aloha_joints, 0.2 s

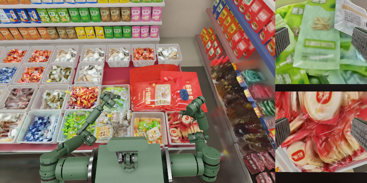R joints 143 -76 69 103 41 -142 -117, 383 -455 216, 5 -2 -100, -43 -90 0, 82. L joints -126 -105 126 -69 5 76 -17, 687 166 142, 55 -13 -82, -36 -93 -10, 83. Camera -114 -35 1403, 55 -1 -83, -3 -100 0
[-2.201, -1.836, 2.200, -1.207, 0.093, 1.322, -0.305, 0.97, 2.498, -1.322, 1.205, 1.798, 0.718, -2.487, -2.043, 0.97]

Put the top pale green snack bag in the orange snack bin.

[-2.273, -1.867, 2.189, -0.998, 0.067, 1.246, -0.304, 1.00, 2.498, -1.322, 1.205, 1.798, 0.718, -2.487, -2.043, 1.00]
